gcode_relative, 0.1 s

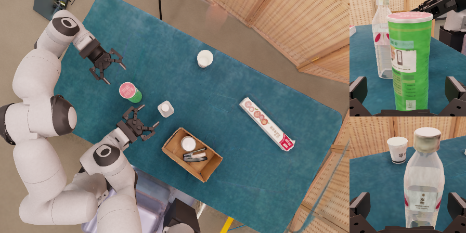R 434 165 174, 87 -27 -41, -31 -95 -3, 85. L 503 380 145, -27 -94 -22, -96 28 -3, 85. Camera 445 51 1196, 3 2 -100, 51 -86 0

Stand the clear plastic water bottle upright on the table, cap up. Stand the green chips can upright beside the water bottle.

T1 G91 G1 X0.0 Y0.0 Z0.0 A0.0 B0.0 C0.0 S84.7
T2 G91 G1 X0.0 Y0.0 Z0.0 A0.0 B0.0 C0.0 S84.9
